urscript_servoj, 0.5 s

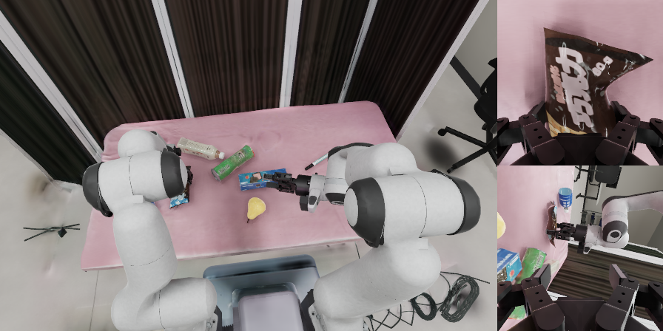R joints 8 -1 -11 -158 101 105 56, 409 -52 210, 32 93 -16, -14 21 97, 70. L joints 3 27 5 -125 -20 150 -18, 543 315 16, -1 -14 -99, -4 -99 14, 74. Camera -140 29 1135, 56 -1 -83, -7 -100 -3
servoj([0.1427, -0.0243, -0.1954, -2.7659, 1.7651, 1.8306, 0.9822]) # right
rq_move(45) # right
servoj([0.0482, 0.4751, 0.0851, -2.1864, -0.3533, 2.6114, -0.3092]) # left
rq_move(33) # left

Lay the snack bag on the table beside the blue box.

servoj([0.1721, -0.0984, -0.1819, -2.7720, 1.7541, 1.9346, 1.0766]) # right
servoj([0.0218, 0.3667, 0.1159, -2.2054, -0.3095, 2.5196, -0.3545]) # left
